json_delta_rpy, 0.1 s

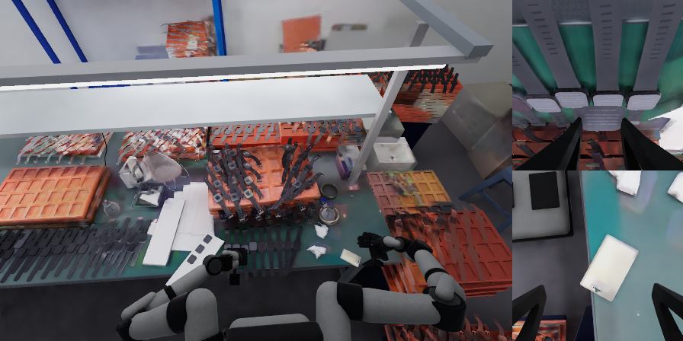R 331 -437 102, 4 49 -87, 100 -8 0, 89. L 377 106 59, 49 -3 -87, 6 100 0, 32. Camera -47 31 1179, 63 -3 -78, -6 -100 -1

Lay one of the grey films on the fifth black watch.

{"left": {"position": {"x": 5.2, "y": -12.8, "z": -2.5}, "rotation": {"roll": 0.2, "pitch": 1.5, "yaw": 0.2}, "grip": 0.29}}
